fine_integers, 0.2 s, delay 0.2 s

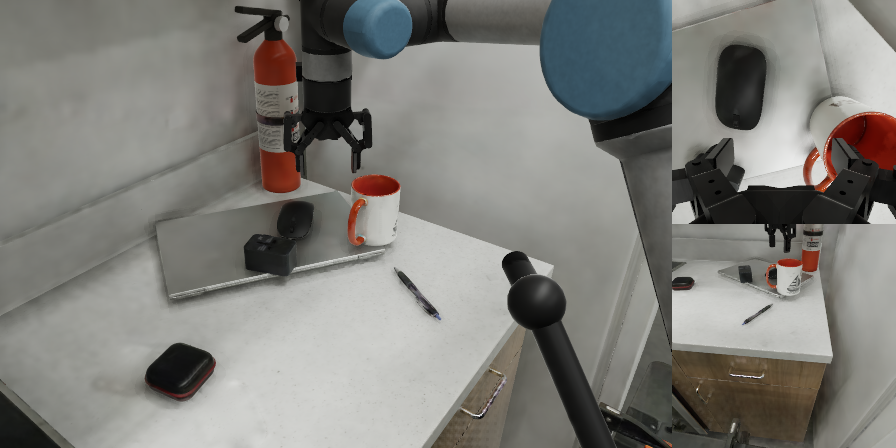R 715 -112 146, -1 0 -100, -71 -70 0, 78. Camera 165 543 549, 54 -67 -51, -78 -63 0
71473,-11180,14596,28991,-12097,-99,7794

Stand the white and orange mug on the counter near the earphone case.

66887,-12176,15152,29593,-10578,35,7804
